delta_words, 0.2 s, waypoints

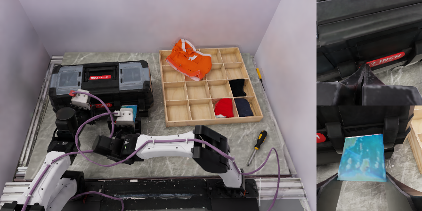R -105 804 414, 1 25 97, 100 0 -1, 65. L -248 794 478, 20 25 95, 98 -1 -21, 0. Camera 949, 2 85 52, 100 -2 0

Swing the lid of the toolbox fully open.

R left 2 up 1 near 7 ccw 1 tipright 1 close 11 L left 2 up 35 away 20 tipaway 1
